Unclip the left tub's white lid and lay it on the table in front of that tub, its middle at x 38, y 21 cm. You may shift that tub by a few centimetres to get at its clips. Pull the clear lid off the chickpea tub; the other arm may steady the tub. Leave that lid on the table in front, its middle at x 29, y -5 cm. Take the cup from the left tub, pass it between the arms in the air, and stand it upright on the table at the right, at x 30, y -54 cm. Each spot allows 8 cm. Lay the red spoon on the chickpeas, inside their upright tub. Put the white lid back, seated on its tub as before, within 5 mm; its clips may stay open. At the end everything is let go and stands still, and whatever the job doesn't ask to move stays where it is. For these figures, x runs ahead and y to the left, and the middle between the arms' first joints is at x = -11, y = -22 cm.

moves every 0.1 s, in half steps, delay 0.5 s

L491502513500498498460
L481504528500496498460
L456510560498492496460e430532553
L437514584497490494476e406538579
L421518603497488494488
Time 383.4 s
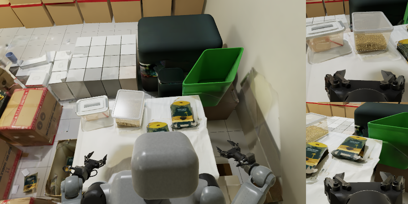C556 R606781356466558574590498543090e578764231 L413783344519560578598498478085e417740202

L419520610497486492500
L417524608497488494500e381484603
L415526608495488493500
L413524608495486493500
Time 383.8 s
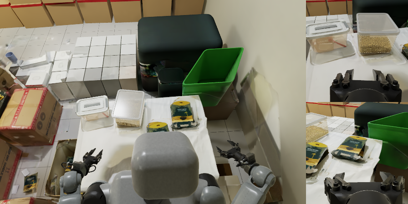C556 R606781356466558574590498543090e578764231 L406785354517560578598495483041e408743210

L412522612497484494500e435492612
L415522610497484494500
L413522610495486493500
L413522610495486491500e460482617
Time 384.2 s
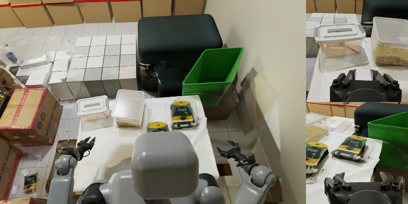C556 R606781356466558574590498543090e578764231 L389788379513561578599488493037e385744233

L410520612497484492500e468478619
L407522609497484494500
L411522610497484492500
L417520602497486492500
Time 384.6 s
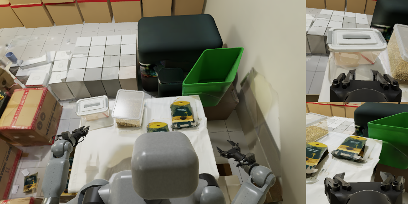C556 R606781356466558574590498543090e578764231 L375792398510562578599483501037e376743253

L424518595495486491500e512482624
L443514569497488494500e507472591
L457508544498492498500
L480512516
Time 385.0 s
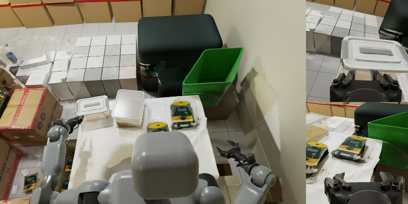C556 R606781356466558574590498543090e578764231 L359795421506563577597478511037e373741277

L493504507
hold
hold
hold
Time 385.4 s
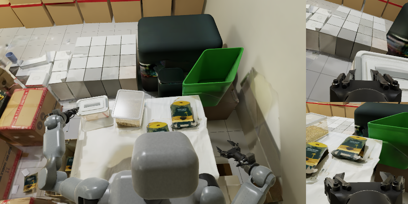C556 R606781356466558574590498543090e578764231 L347798436503564576595474518037e375740296

hold
L502514498
L502528496
L503536494
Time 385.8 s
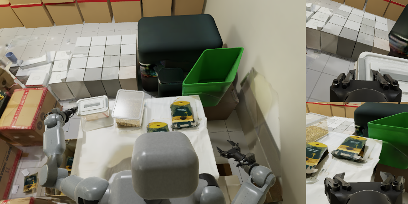C556 R606781356466558574590498543090e578764231 L347798436503565576595474519037e375739298

L501532494
L498516498500500500472e494490501
L498508498500500500472e492488499
L495508493496500502481
L499508494498500500488
L499508494498500500488
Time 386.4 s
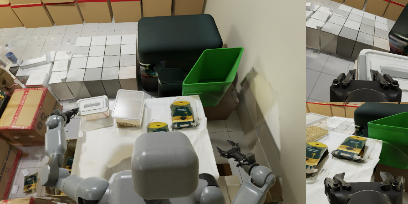C556 R606781356466558574590498543090e578764231 L348802436503564577595473518033e376740298

L498508496498500500488
L498504496495500512490
L498500496494500521490
L503498490493500529490
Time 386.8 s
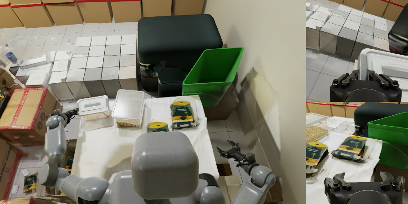C556 R606781356466558574590498543090e578764231 L347802437503564577595473518022e375739298

L506496484492500535490
L512496477492502535490e481484470
L519496476493502531490e479478472
L518498484496504520490
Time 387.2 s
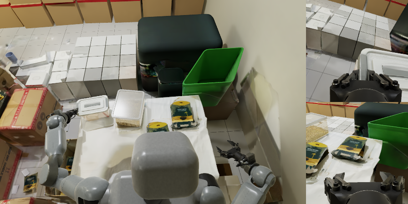C556 R606781356466558574590498543090e578764231 L347802436496565576597483519022e374739297

L521498488496504516490
L515498487496502518490
L517498488496502516490
L517498490497502512490e486478495
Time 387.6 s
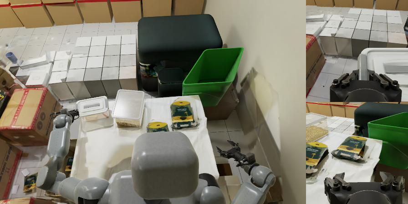C556 R606781356466558574590498543090e578764231 L346801432481567572598506521022e373738293

L515498489497502512490e484472496
L513498489497504512490
L515498491499502512490
L513498493499502510490
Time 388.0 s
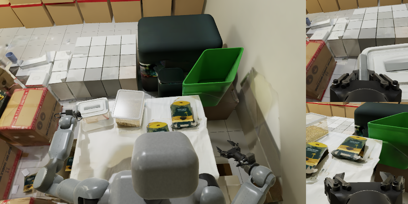C556 R606781356466558574590498543090e578764231 L348801429472565570596519520022e371735291

L510500499e494488501
L510500501e494486503
L508500501
L508500501
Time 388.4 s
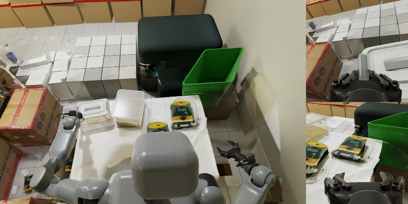C556 R606781356466558574590498543090e578764231 L349801427467564569594527519022e369733290

L508500503
L506500501
L506500501
L506500501
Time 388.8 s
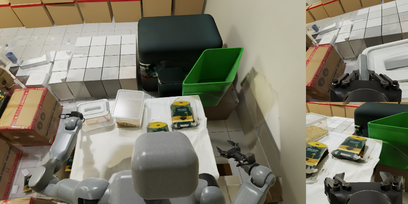C556 R606781356466558574590498543090e578764231 L349801427466563569594530519022e369732290

hold
hold
hold
L500498502500500498514
L500496502500500498509
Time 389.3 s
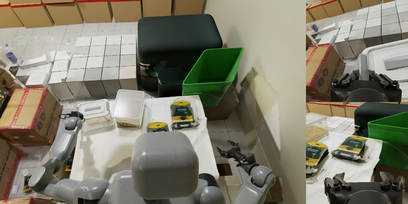C556 R606781356466558574590498543090e578764231 L350801427466564569594529519022e368732290

L498490500500500500507
L496486498
L498472500500498500506e488472503
L496458504502498502506e485466505
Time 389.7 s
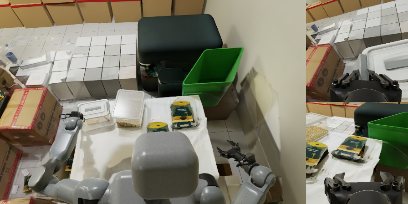C556 R606781356466558574590498543090e578764231 L350800427467564570594529518026e368731290

L517460516498498502505
L542476522494498497500
L585488539491498493500
L600492544487494493500
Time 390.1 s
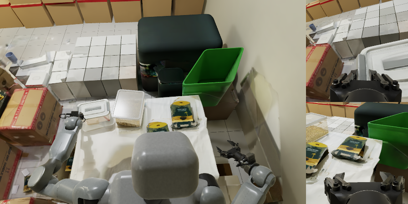C556 R606781356466558574590498543090e578764231 L352800426468566568595527518031e368730290

L614492550485496492500e519440608
L604492549482496494500
L599492550484494496500
L603494551484494494500
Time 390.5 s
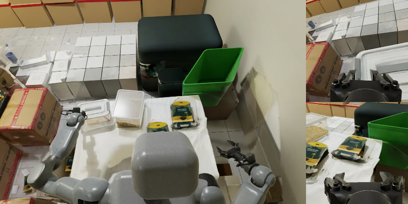C556 R606781356466558574590498543090e578764231 L364796430469571563595525518036e370725300

L594496546484494494500e562446601
L580492544486494497500e567444591
L547490535492494499500
L524492524496496502500
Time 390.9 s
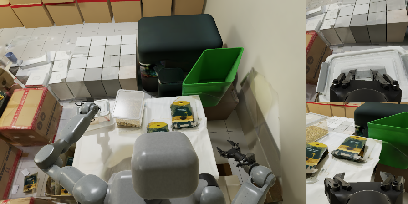C556 R606781356466558574590498543090e578764231 L386797438472580554596521518036e376718317

L497496510
L493494507e505486507
L489492505e500488502
L491490507
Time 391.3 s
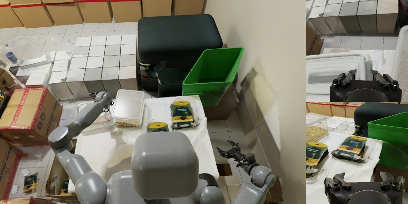C556 R606781356466558574590498543090e578764231 L407798445476587544597518518036e387710334

L493492505
L493492505
L493494505
L496496504
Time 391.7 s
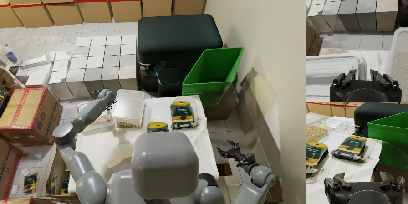C556 R606781356466558574590498543090e578764231 L407798446475587542597519518036e390709337

L498498502
hold
hold
L500512502
L498524504500498498500
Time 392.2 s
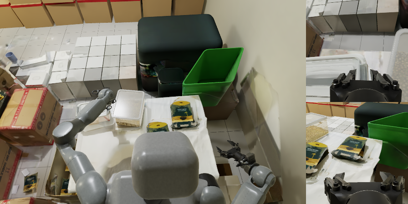C556 R606781356466558574590498543090e578764231 L406798446475587543596519519036e390708337

L498526500
L498526498498498500500e511484513
L500522498e513476515
L498514500
L496506500500498502473
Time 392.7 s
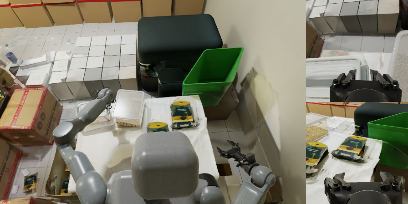C556 R606781356466558574590498543090e578764231 L406799447475586544596518520036e390708338

L498506498500498500473
L502506498500500500481
L502506498498500500489
L502506496498500500489
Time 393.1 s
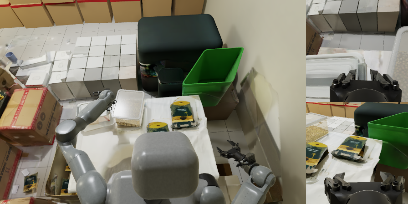C556 R606781356466558574590498543090e578764231 L406803447474587543596518520036e392707339

L500506496498500500489
L502502496501502488490
L502500496504502480490
L498498496505500472490e468478477
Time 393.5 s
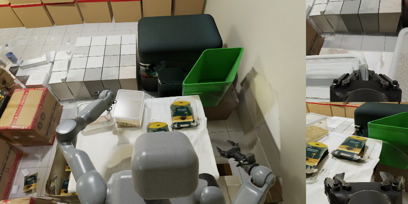C556 R606781356466558574590498543090e578764231 L406802447473586543596519521021e392706339

L502496496505500466490e468478477
L498496496505500466490
L498496498507500467490
L498496500507500467490
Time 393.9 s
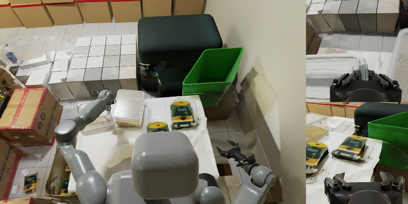C556 R606781356466558574590498543090e578764231 L406802447482588545597509521021e389705337

L494496499507498467490
L492496499505498470490
L492496499505498474490e491494491
L492498501503498486490e496488498
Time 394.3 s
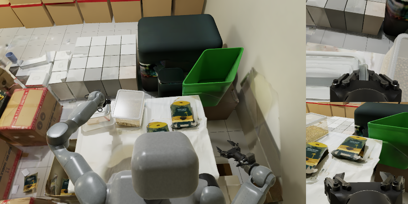C556 R606781356466558574590498543090e578764231 L407802447505587549597483520021e383704332

L490500501
L494500501
L494500501
L494500501
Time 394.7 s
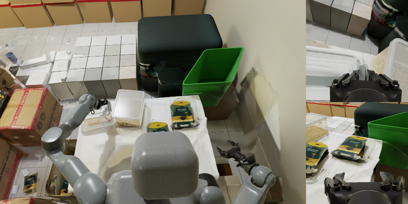C556 R606781356466558574590498543090e578764231 L407801447521583552591464520021e380705328

L494498501
L494500501
hold
hold
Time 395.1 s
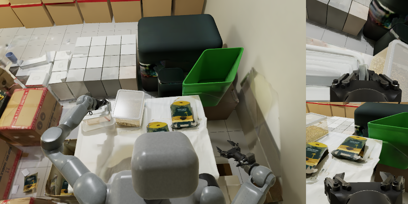C556 R606781356466558574590498543090e578764231 L407801447522582553591463520021e379704328

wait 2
L500498500500500502514
L500496500500500502510
L504490500500502500520
L504486498500502498513
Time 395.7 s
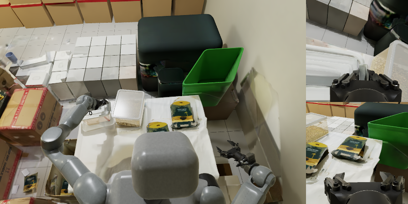C556 R606781356466558574590498543090e578764231 L406801447522582553591463520021e379704328

L504474498500502500509e498470502
L504466498e498462502
L494466495503522514500
L485478488504538524500
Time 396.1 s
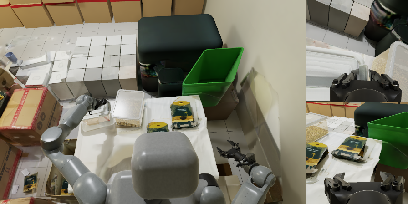C556 R606781356466558574590498543090e578764231 L405800447521582553591464520033e379703328

L477488488505544531500
L475492487505546533500
L475494485503548532500
L475494487503550532500e517454516
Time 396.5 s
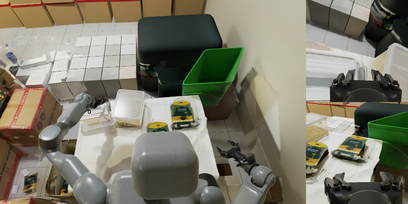C556 R606781356466558574590498543090e578764231 L404795447520583552594469514041e379698328

L471496487499550534500e526452525
L467498485492550535500
L467498489489548531500
L467498489487548531500
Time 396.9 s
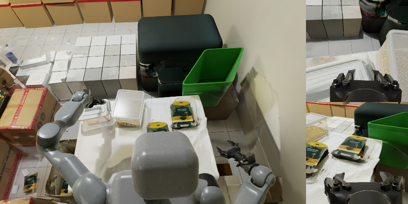C556 R606781356466558574590498543090e578764231 L398794444517586548598492480041e380692329

L465500488483546532500
L469500489479546532500
L469502491477544532500
L465504488475542532500
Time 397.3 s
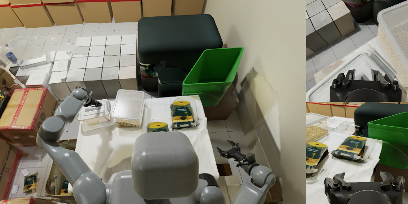C556 R606781356466558574590498543090e578764231 L392794441512591539583512446041e386685334

L465508486473542531500
L467506489473542531500
L475506491479532524500
L482504494484524517500
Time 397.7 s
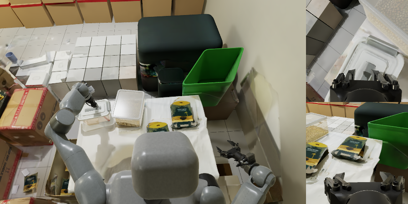C556 R606781356466558574590498543090e578764231 L386794438501597523556519419041e396683343

L488502495491512507500
hold
hold
L502504496
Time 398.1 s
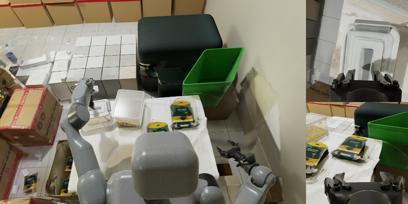C556 R606781356466558574590498543090e578764231 L379795436484598506524510404041e408688350

L502504496
L502502498
hold
hold
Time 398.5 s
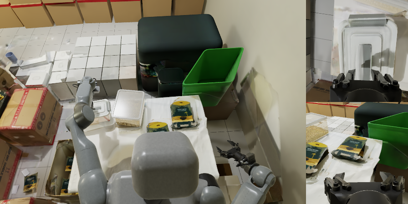C556 R606781356466558574590498543090e578764231 L378795435482598505521509403041e411690351

hold
hold
L498518496
L497534494
L496538496
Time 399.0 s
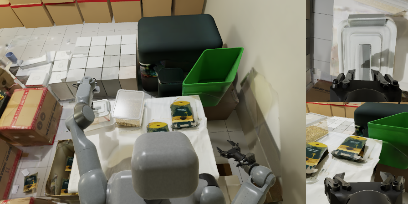C556 R606781356466558574590498543090e578764231 L378796435482598505521508403041e411691351

L496528500
L498512504502500502474
L502508500502500500474
L504506498500500500481
L504506498500500500487
L504506496500500500487
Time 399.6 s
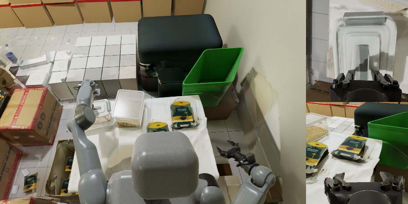C556 R606781356466558574590498543090e578764231 L377801434482598504521508403041e411693351

L504506496500500500487
L504498498
L504490498
L504480498
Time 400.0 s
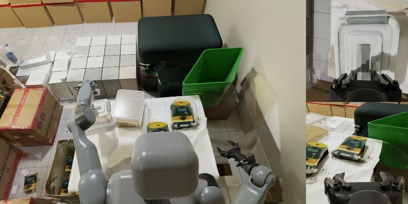C556 R606781356466558574590498543090e578764231 L377801435481598505521509403029e411694351

L500472498
L496452502
L496438502
L498442504
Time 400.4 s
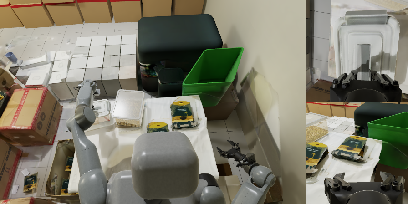C556 R606781356466558574590498543090e578764231 L378801434481598505521509403029e410692351

L498458502
L496480500e490494495
L496490500e490502495
L500496502
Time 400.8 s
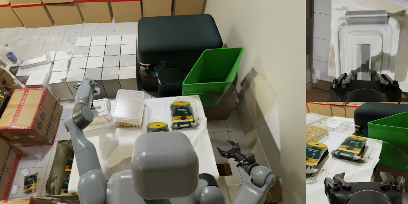C556 R606781356466558574590498543090e578764231 L378794434482598505521509403029e409688351

hold
L498496500
L498496502
L498496502
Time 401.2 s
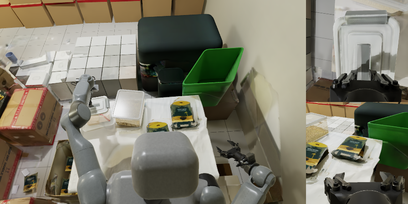C556 R606781356466558574590498543090e578764231 L378789434481598505521509403029e408684350

L498496502
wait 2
L497498486
L495498471
L492498441
L492500417
L499502393
L506506384
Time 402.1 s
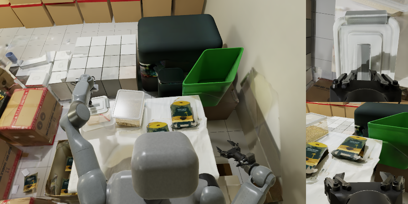C556 R606781356466558574590498543090e578764231 L377788433481598505522509403029e404680347

L515510373e420460414
L515512367e417472405
L526518380496502496490
L525520396
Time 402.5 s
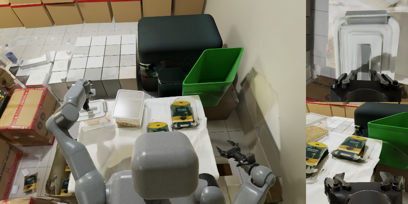C556 R606781356466558574590498543090e578764231 L374787417480598506522510403029e393670336

L515544427
L509568451
L507600475
L503622486
